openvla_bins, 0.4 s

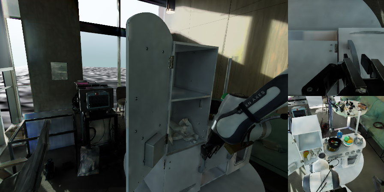R 308 297 687, -16 87 47, -89 8 -45, 32. Camera 743, 3 -97 -22

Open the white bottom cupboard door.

128 129 128 129 129 128 0
